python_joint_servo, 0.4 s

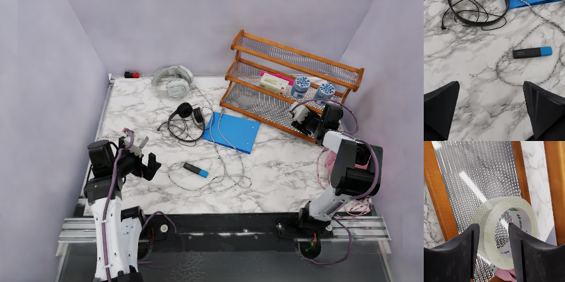R joints -14 96 49 9 -28 -65, 435 -357 78, 78 29 -55, 61 -54 58, 37. L joints 15 35 38 -43 41 26, 207 257 181, 72 -49 -49, -54 -84 4, 87. Camera -167 45 956, 49 -1 -87, -1 -100 1
right.servo_j([-0.247, 1.673, 0.848, 0.156, -0.495, -1.130])
right.gripper.move(0.037)
left.servo_j([0.256, 0.613, 0.671, -0.748, 0.723, 0.447])
left.gripper.move(0.087)

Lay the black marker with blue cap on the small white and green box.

right.servo_j([-0.250, 1.682, 0.814, 0.170, -0.463, -1.126])
right.gripper.move(0.039)
